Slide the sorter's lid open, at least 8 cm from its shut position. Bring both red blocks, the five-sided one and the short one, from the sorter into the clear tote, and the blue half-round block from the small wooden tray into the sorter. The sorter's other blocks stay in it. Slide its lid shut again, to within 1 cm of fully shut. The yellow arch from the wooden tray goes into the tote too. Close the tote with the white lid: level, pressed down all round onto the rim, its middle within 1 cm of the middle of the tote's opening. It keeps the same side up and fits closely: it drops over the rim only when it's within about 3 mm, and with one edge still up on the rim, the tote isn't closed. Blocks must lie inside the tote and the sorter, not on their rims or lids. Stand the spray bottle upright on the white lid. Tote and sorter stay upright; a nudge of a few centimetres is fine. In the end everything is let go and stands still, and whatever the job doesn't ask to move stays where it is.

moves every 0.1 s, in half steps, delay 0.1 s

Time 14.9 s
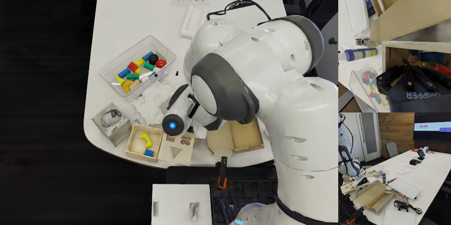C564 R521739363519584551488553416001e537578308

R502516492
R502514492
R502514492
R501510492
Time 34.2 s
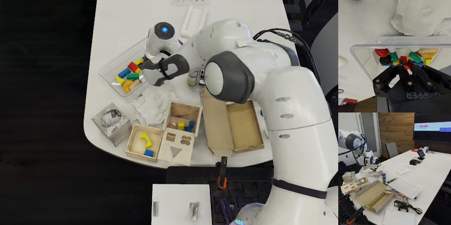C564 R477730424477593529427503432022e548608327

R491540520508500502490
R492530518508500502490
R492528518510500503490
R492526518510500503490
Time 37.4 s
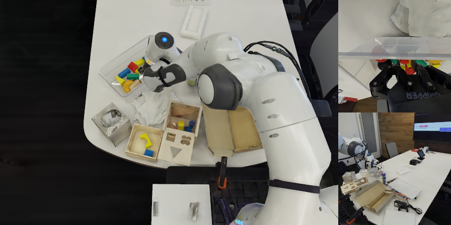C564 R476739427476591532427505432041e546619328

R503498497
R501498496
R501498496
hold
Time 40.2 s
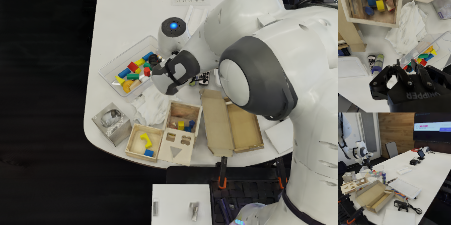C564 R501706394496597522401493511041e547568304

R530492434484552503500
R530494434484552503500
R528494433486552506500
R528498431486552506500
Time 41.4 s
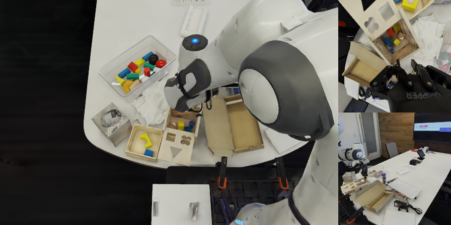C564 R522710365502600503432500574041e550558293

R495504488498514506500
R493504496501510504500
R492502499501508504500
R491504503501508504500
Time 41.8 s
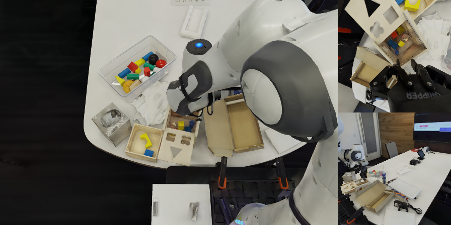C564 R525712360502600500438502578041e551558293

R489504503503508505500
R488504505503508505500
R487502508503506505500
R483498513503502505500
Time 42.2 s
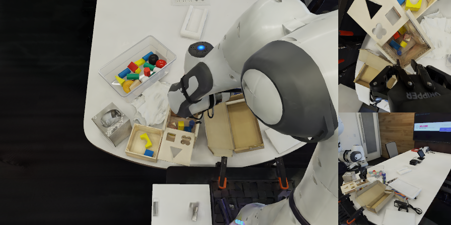C564 R526713358502600498441503581041e551557293

R482496517504500506500
R481496519504500506500
R481496519504500506500
R481496519504500506500
R482496517
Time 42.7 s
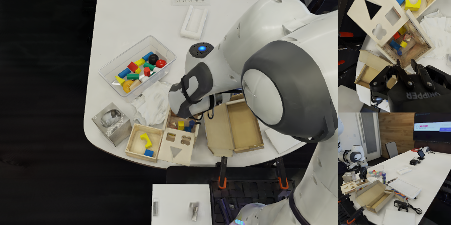C564 R526713358502600499443502582041e551557293

R484498512
R487500508
R490502505
R495504503
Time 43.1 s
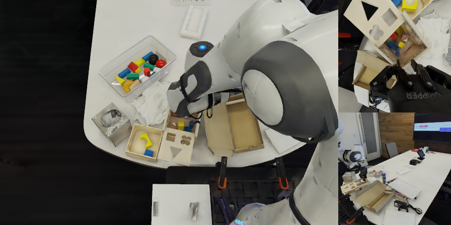C564 R524712359500600500442500582041e551557293

R499504502
R500506500
R502506501
R502506501
R502506501
R499504502
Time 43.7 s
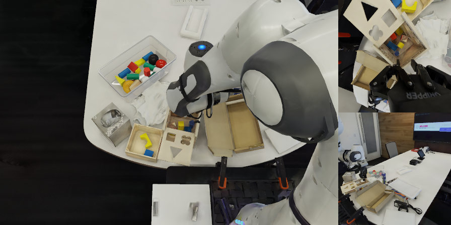C564 R524713359500600500442500581041e550558293

hold
hold
hold
hold
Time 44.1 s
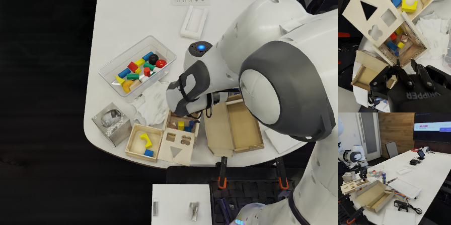C564 R524713360500600500442500581041e550558293

hold
R497500489492500499500
R492502480485500501500
R484506463470500503500
R481506454461500504500
R479508449454500506500
R475508446449500507500
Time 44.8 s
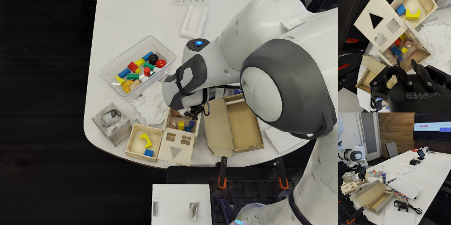C564 R521714354498599486442510581041e551559295

R475512446449500507500
R475514448449500507500
R483534469465500503500
R491550489479500501500
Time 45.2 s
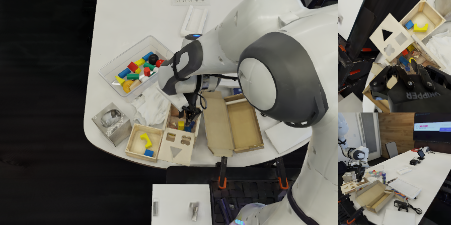C564 R518715345495593463442527577041e551562300

R499562497487500500500
R503564499492500499500
R501558496
R499552496
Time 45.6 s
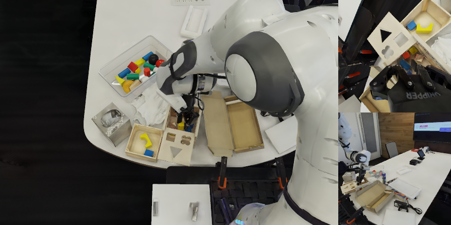C564 R517724344495590457441532575041e549568306

R500542494
R500536494
R501532496
R503530499
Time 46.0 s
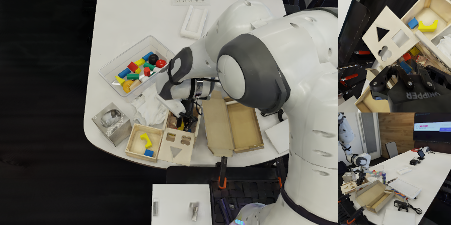C564 R517731342495590456441533574041e547573309

R502530501
R503530503
R503532505
R502532507
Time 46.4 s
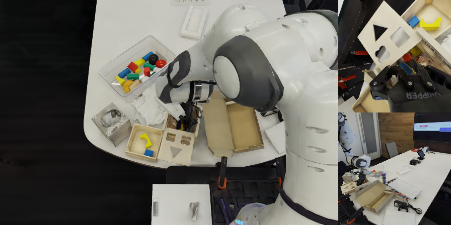C564 R517734342495590456441533574041e546575311

R500532506
R499534504
R500528500
R500526500
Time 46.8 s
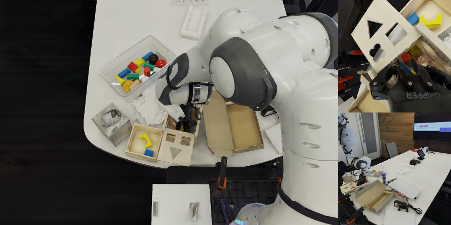C564 R516738342495590456441533574041e545578313

R501522503
R501520504
R501520504
R501522504
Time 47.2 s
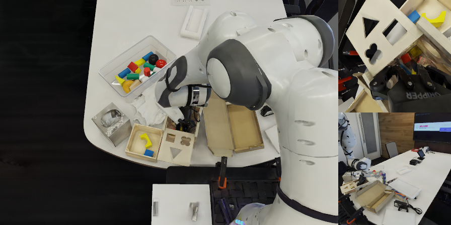C564 R516741342495590456441533574041e545581314

R501522503
R501516503
R503510503
R503506505
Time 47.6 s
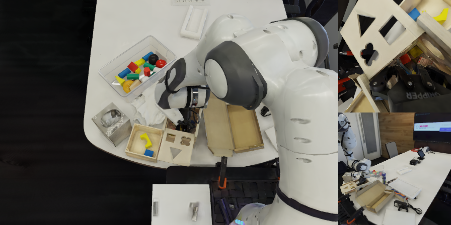C564 R516744341495590456442533574041e544583315

R503502505
R503500503
hold
hold
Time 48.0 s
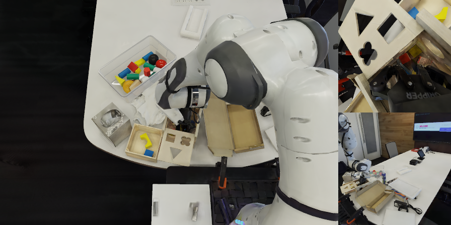C564 R516744342494590457442532575041e544583315

hold
hold
hold
R501500498500498500460
R503500499500498500460
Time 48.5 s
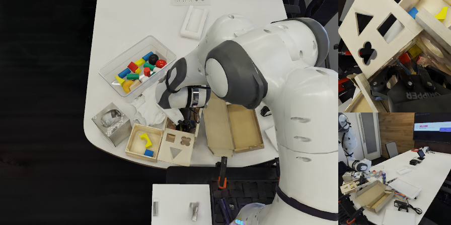C564 R516744342494590457442532575039e545583316

R503500499500500500463
R503500499500500500468
R503500499500500500468
R503500497500500500468
R501500496
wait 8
R503484497
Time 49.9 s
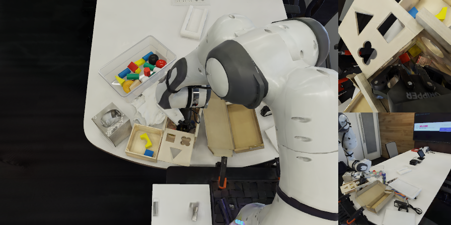C564 R516744342494590457441532575032e545583315

R504470499
R506456500
R506444502498500499470
R505434504498500499472
R506428502498500499472
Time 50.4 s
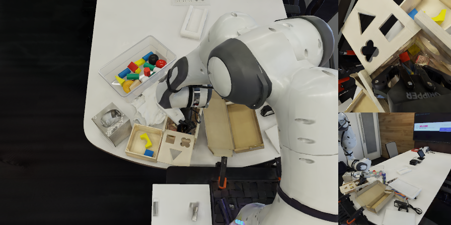C564 R516742342494590458441531575028e545581314

R504426506497500497472
R504426508
R506424514
R510422520
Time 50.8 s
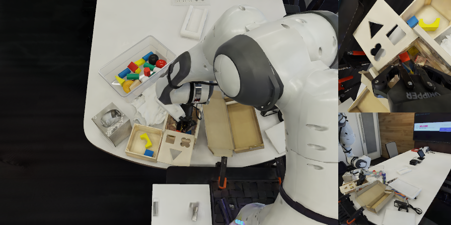C564 R516734342493590457440531574028e547575311

R511406518
R512392516
R510370507
R509354499
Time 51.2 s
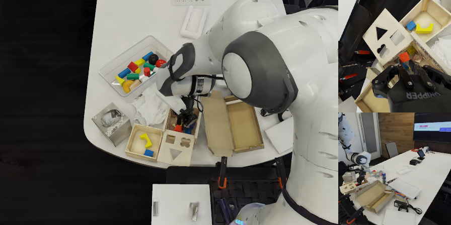C564 R516724344493590457440531574028e549569307

R507338498501500496490
R504326501503496497490
R492362525509482497490
R481404546515470499490
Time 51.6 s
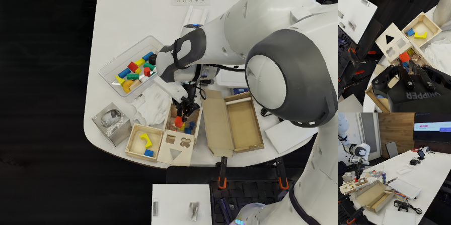C564 R515705345493590458438529573028e553560297

R469450564519462500490
R461480576520454502490
R457496589522452503490
R453504598524450504490
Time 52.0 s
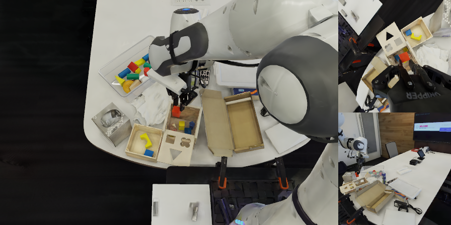C564 R511696352499594466425521563028e554556292

R450508604524450504490
R445508604523450505490
R445508606525450506490
R445506606525450506490
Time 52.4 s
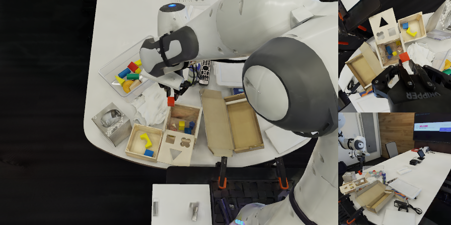C564 R505697364503598479411512544028e551559295

R445506606526450504490
R445506604526450504490
R443506606526450504490
R443504606526450504490
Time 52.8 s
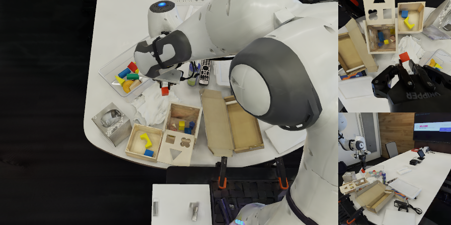C564 R498699376503600492402504521028e548563299

R445504606526450504490
R445504606526450504490
R445504606526450504490
R445504606525450506490
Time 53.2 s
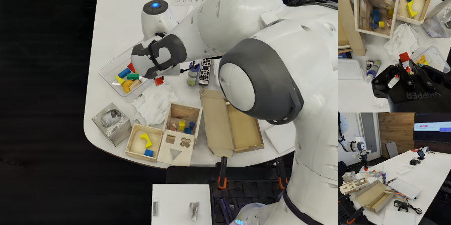C564 R490700390499600507400499493028e545568304

R444504608525450506490
R446504609525450506490
R445506611528450505490
R445506611528450505490
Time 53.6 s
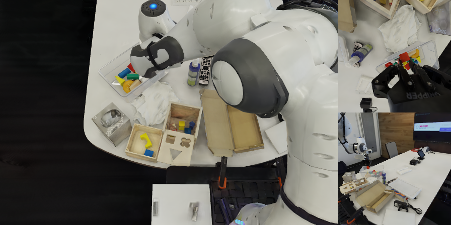C564 R484701400493598517404498470028e544573308

R447506607525452506490
R452504598523456505490
R457502587520464504490
R465500577518470504490
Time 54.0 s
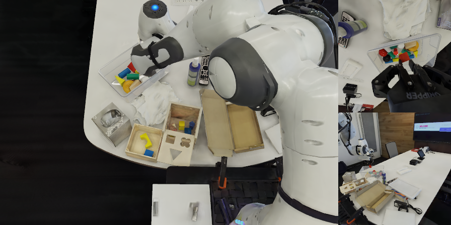C564 R477702412484595526415500447028e545581314

R468498567516476503490
R472498560514480502490
R476496553512482502490
R478496548510486501490
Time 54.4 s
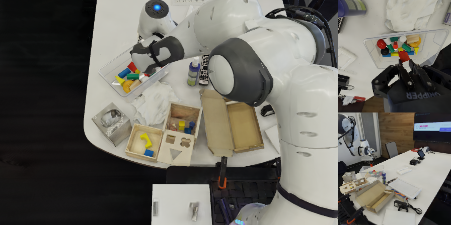C564 R474703417479594529421501439028e546585317

R483496541508490501490
R485496541508490501490
R483496541508488501490
R485496541508488501490
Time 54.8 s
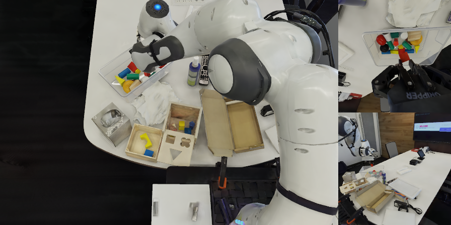C564 R472703420477593530424502435028e546587319

R488496536508492501490
R492496531506496500490
R493496527504496499490
R492494525
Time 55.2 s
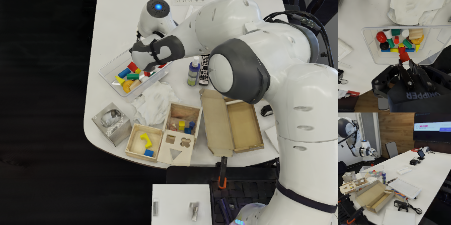C564 R471703422476592531426503432028e546589320

R495492523
R496496520
R498498512
R501502504
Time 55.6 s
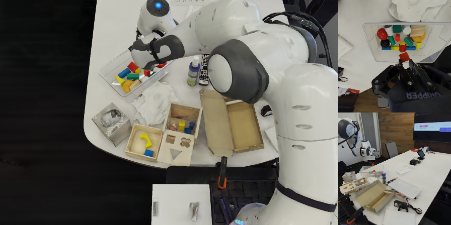C564 R470702425475591533427504431028e546591321

hold
R501500496
R501498496
R501498496
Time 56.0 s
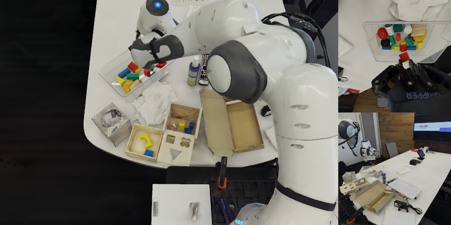C564 R470703425475591532428504431028e546592321

R501498496
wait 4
R505520510
R507540523
R509564539
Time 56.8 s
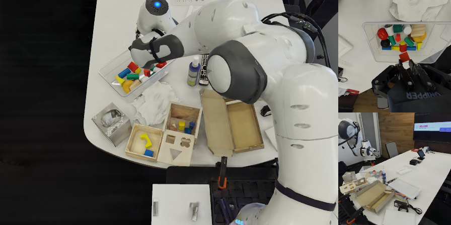C564 R471704425476592531428504431028e546594322

R508584553
R506590559
R502594559
R497588556
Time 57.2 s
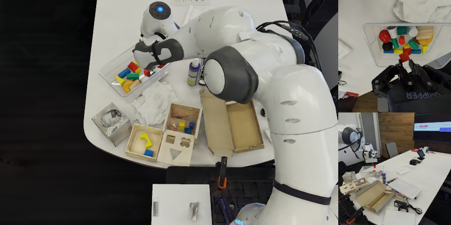C564 R473713429476592531428504431028e546601324

R495578549
R492554537
R489546528
R488540519
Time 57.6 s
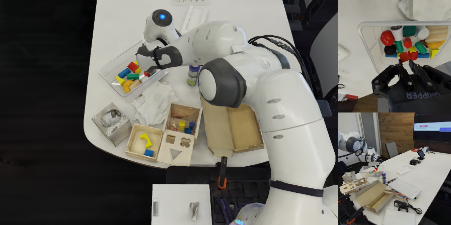C564 R475724435476592531428505431028e545613327

R487536515
R486534510
R487532508
R487528506
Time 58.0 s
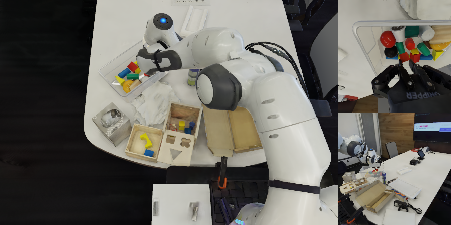C564 R475729436476592531427504431028e545619327

R487526506
R487526506
R488524505
R488520505
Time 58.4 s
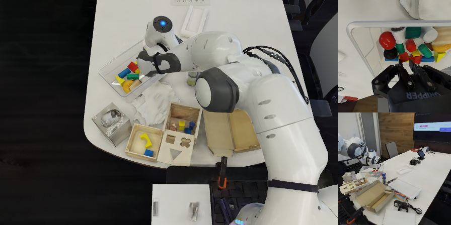C564 R474732436476592531427504431028e545622327

R488514505
R488508505502500501523
R489506503502500501523
R489504503502500501523
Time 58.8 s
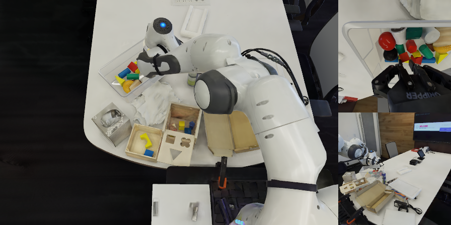C564 R474733436476592531427504431032e544624327

R489506501502500501515
R491506501502500501506
R496506501
R499504502
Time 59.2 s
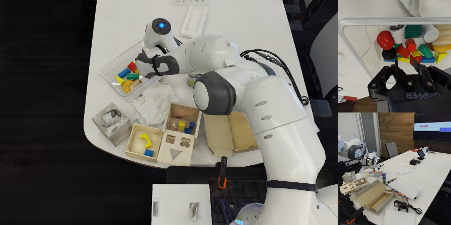C564 R473734436476592531428504431051e544625327

R503500503
R503498503
R501498503
hold
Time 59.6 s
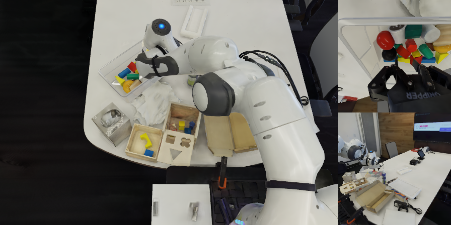C564 R473734437476592532427505431050e543626327

hold
hold
hold
hold
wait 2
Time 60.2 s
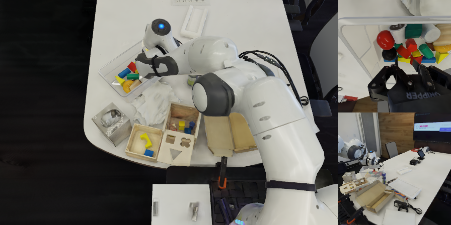C564 R473734437476592532427505431050e543626327

hold
hold
R502474494
R505450491
R508408482
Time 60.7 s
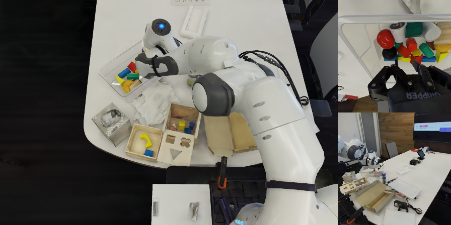C564 R472733437475591533427505431050e543624327

R513374473
R520354450492506498500
R528348427489512496500
R531386397484522497500
